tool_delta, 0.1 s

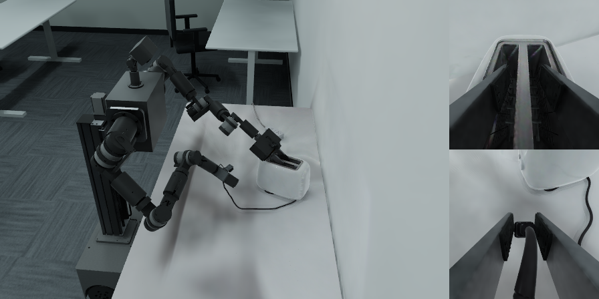R 38 1167 1453, 51 74 44, 65 0 -76, 24. L 274 1100 1510, 73 54 -42, -50 0 -87, 37. Camera 1262, 0 56 83, 100 0 0

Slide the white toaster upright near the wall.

R500500500500500500476 L509500494501499500499
